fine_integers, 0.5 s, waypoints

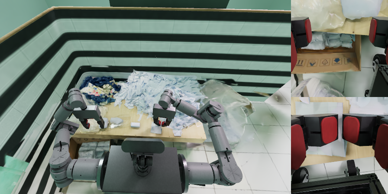R 441 -146 381, 0 0 -100, -18 -98 0, 2. L 380 437 434, -1 1 -100, 2 -100 -1, 106. Camera -113 -12 1471, 63 1 -78, 3 -100 1
44101,-14602,38127,-31268,2824,79,247,38013,43727,43442,-31300,-305,102,10600

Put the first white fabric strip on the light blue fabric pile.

46327,-12878,57404,-28381,7083,-4285,0,37884,43546,43344,-31298,-281,122,10600
